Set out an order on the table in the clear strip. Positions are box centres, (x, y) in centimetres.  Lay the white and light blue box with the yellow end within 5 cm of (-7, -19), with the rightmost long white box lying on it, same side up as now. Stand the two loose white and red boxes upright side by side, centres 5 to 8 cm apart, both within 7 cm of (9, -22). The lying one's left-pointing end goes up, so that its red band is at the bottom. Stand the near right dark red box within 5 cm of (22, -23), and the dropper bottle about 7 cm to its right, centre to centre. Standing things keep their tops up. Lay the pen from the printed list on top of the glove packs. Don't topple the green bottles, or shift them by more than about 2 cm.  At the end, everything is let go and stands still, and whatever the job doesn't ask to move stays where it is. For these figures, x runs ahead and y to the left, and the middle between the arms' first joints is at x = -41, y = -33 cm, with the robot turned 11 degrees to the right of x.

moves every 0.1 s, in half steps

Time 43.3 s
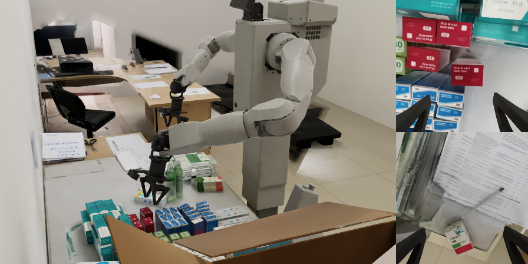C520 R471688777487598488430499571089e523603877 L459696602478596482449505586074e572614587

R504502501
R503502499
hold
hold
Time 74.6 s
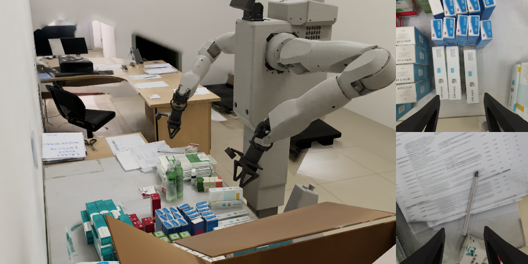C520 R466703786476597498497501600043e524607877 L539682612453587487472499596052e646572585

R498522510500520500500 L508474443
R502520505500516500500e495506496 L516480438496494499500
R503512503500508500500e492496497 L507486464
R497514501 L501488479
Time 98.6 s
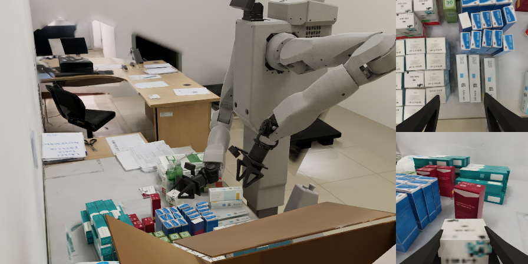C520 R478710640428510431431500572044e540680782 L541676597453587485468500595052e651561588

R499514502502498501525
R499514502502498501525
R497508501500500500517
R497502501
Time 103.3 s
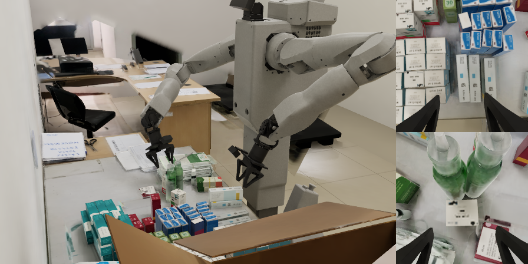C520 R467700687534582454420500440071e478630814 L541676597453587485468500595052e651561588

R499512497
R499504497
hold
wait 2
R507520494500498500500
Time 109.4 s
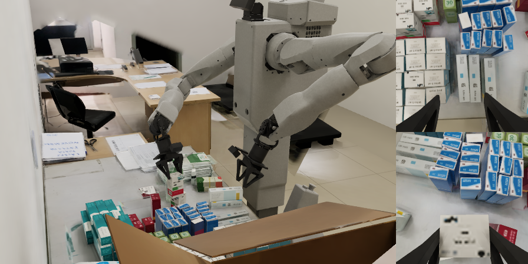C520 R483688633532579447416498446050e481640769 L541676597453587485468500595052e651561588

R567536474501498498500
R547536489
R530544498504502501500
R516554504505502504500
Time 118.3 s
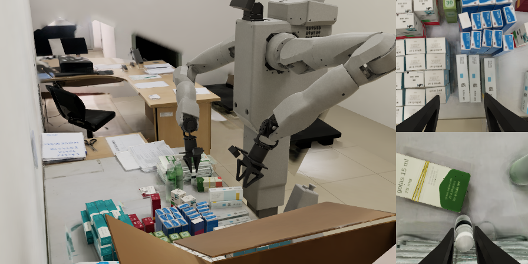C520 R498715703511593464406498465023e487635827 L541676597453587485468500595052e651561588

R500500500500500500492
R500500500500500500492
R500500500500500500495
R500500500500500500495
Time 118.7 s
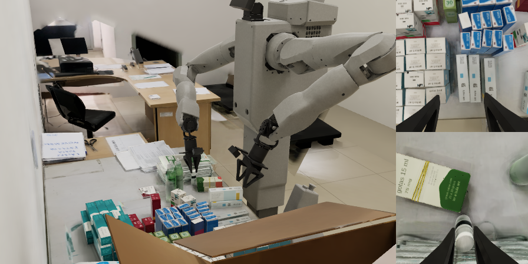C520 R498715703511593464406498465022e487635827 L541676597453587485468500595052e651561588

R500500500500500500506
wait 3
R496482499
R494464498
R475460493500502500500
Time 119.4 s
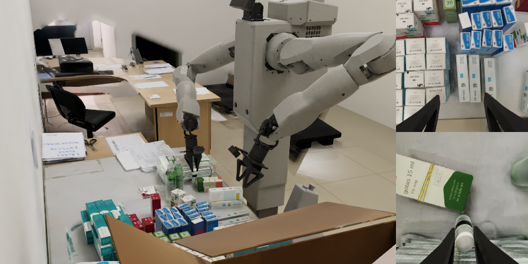C520 R499713703513593465406499465022e487634827 L541676597453587485468500595052e651561588

R452466487
R427480479499506504500
R420490473499506504500
R431496473499506502500
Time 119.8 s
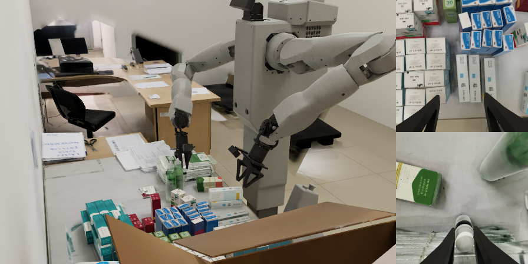C520 R486710700509593465405498469022e484631824 L541676597453587485468500595052e651561588

R438494465
R437494458498504499500
R432494454498506499500
R459494468
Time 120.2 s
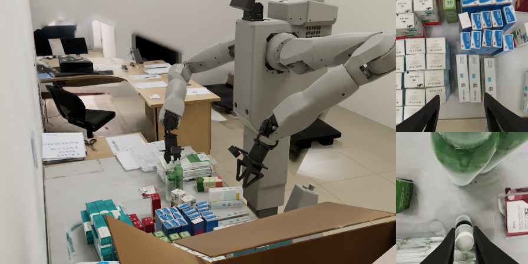C520 R474709693508593464404498472022e480631817 L541676597453587485468500595052e651561588

R465492462498504499500
R462492452499504497500
R446494440499506497500
R466490453
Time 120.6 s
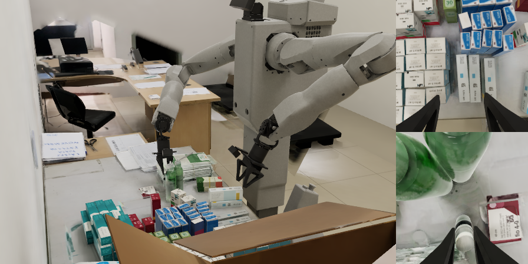C520 R467710687509593465403500475022e478631810 L541676597453587485468500595052e651561588

R471488451496504499500
R471494445498504499500
R455498437500508500500e482494434
R480494450e484490451
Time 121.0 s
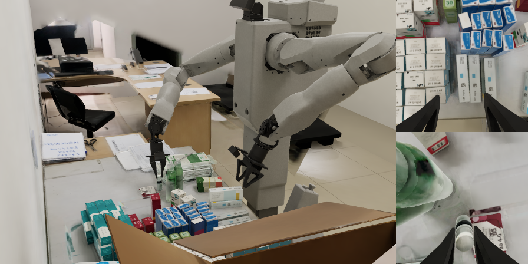C520 R460709677508593463402500479022e476632800 L541676597453587485468500595052e651561588

R478486445497502501500
R475496440500504500500
R463506431500508500500
R479498418498508499500
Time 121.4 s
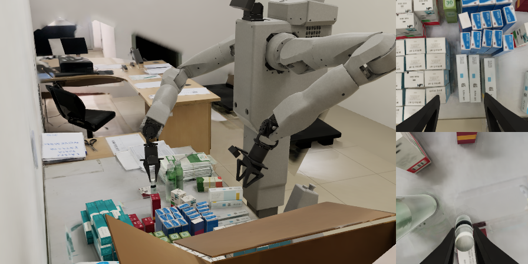C520 R455710668507593464402500482022e474632791 L541676597453587485468500595052e651561588

R487494412498506499500
R489498415500506500500
R492498446
R497500450500504500500e499490451
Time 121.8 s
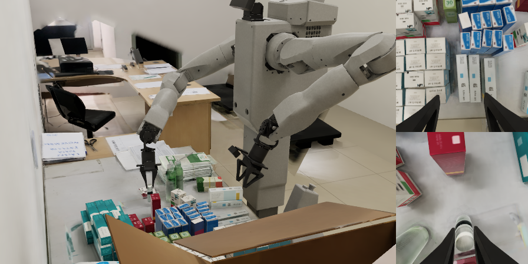C520 R453709652506593463401501486022e475633775 L541676597453587485468500595052e651561588

R495502451498506499500e499490451
R484504450499506504500
R499500451
R507508462498500499500
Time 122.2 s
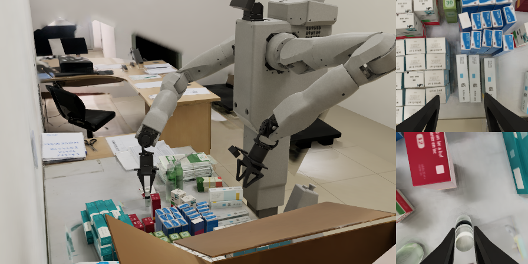C520 R451711645503593463401499489022e476632767 L541676597453587485468500595052e651561588

R503512474
R501516485500502500500
R499516491
R500512494
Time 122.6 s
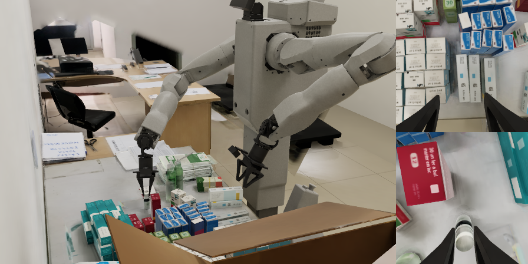C520 R450712642502593462400499490022e477633763 L541676597453587485468500595052e651561588

R500512496e499494491
R504514495e499496491
R503516497
R499510497
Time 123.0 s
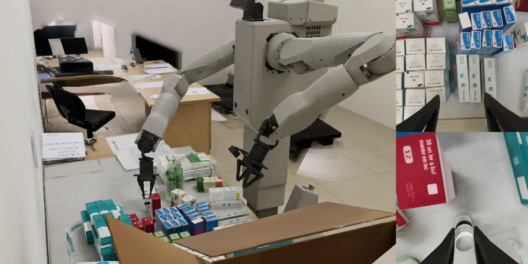C520 R451715641503593462401499490022e477633762 L541676597453587485468500595052e651561588

R500506500500502500518
R500502500500502500518
R500502500500500500513
hold
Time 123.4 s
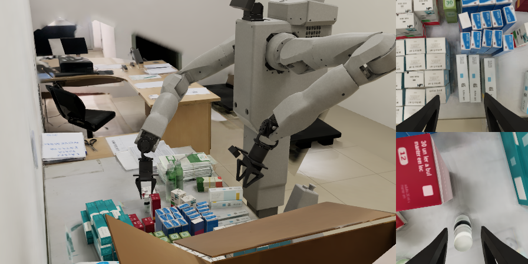C520 R450715641502593462400498490038e477633762 L541676597453587485468500595052e651561588

hold
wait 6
R500478506
R498456512
R499436527496502499500
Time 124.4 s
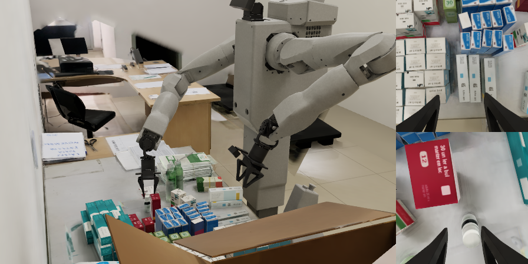C520 R454712642504592462401500490038e476632765 L541676597453587485468500595052e651561588

R490430543496506500500
R483422564493508502500
R487424576491508501500
R496424581492508499500e480470608
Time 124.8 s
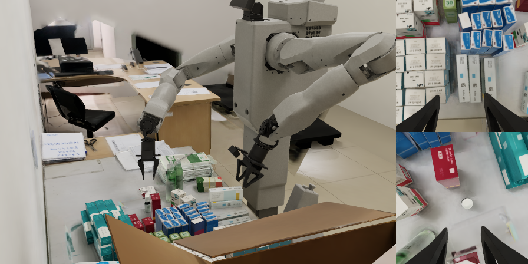C520 R452696652502590456400500495038e473629780 L541676597453587485468500595052e651561588

R493428583492510499500e481464604
R497438571496506500500
R494440557
R493462531
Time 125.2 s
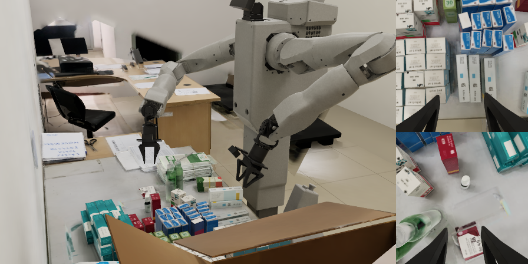C520 R452685665501589454400500499038e471624795 L541676597453587485468500595052e651561588

R497482509e491478514
Re492484504
hold
R498496499
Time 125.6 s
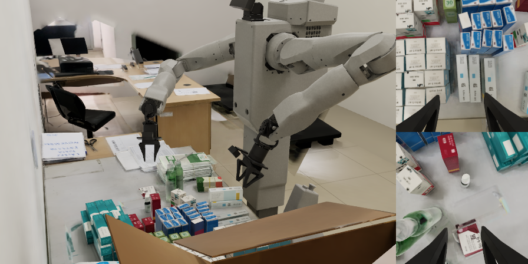C520 R452684666501589455400500499038e470622797 L541676597453587485468500595052e651561588

hold
hold
hold
hold
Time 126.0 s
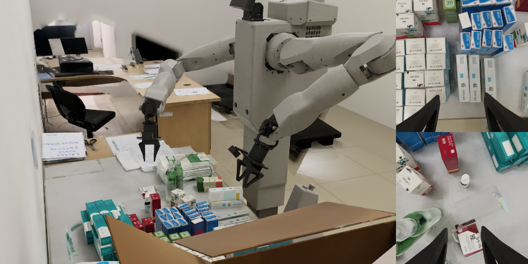C520 R452684665501589454400500499038e470622797 L541676597453587485468500595052e651561588

hold
hold
hold
hold
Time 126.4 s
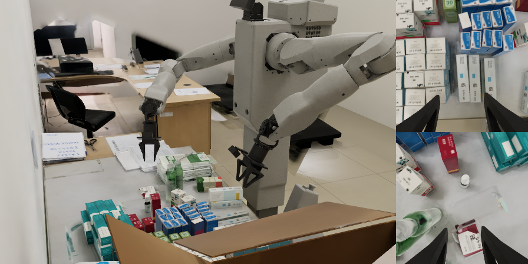C520 R452684665500589454400500499038e470622797 L541676597453587485468500595052e651561588

hold
hold
hold
hold
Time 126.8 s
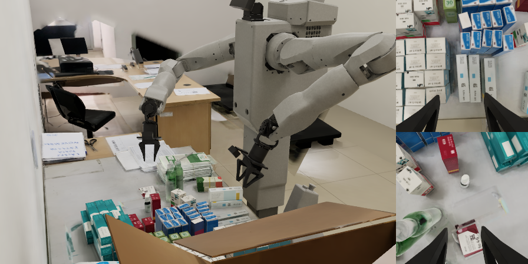C520 R452684665500589454400500499038e470622797 L541676597453587485468500595052e651561588

done
